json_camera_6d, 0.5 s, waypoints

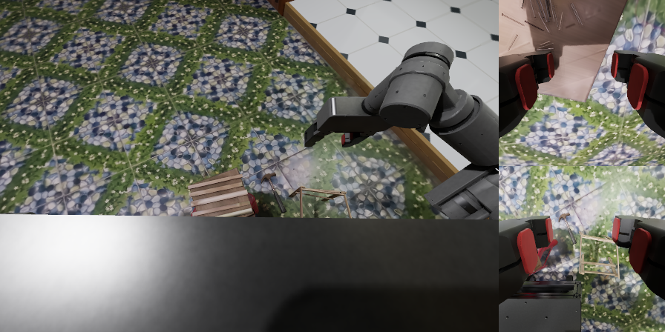R 262 -84 798, 0 16 99, 100 1 0, 106. L -683 407 991, -2 55 83, 40 77 -50, 106. Base. Camera 984, 1 -43 -90
{"right": {"position": [0.262, -0.084, 0.798], "rotation": [0.013, -0.987, 0.160, 1.000, 0.013, 0.000], "gripper": 0.106}, "left": {"position": [-0.683, 0.407, 0.991], "rotation": [0.917, -0.321, 0.237, 0.398, 0.770, -0.499], "gripper": 0.106}, "base": [0.000, 0.000, 0.000]}

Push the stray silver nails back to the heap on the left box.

{"right": {"position": [0.262, -0.084, 0.798], "rotation": [0.013, -0.987, 0.160, 1.000, 0.013, 0.000], "gripper": 0.106}, "left": {"position": [-0.678, 0.406, 0.992], "rotation": [0.917, -0.321, 0.237, 0.398, 0.770, -0.499], "gripper": 0.105}, "base": [0.000, 0.000, 0.000]}
